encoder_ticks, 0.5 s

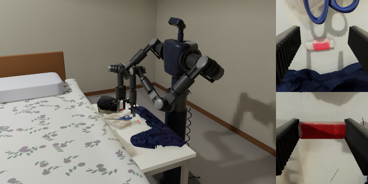R joints -43 84 44 -88 40 116 119, 428 -132 45, 0 1 -100, -92 -39 0, 50. L joints -124 -106 155 -94 -29 121 -73, 388 42 73, 0 0 -100, -12 -99 0, 53. Camera 948 1676 879, -32 -88 -34, -94 34 0
1556,3003,2554,1043,2499,3368,3402,50,635,837,3816,975,1721,3420,1222,53

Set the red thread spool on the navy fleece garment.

1556,3003,2554,1043,2499,3368,3402,40,422,856,3875,1231,1526,3215,1322,54
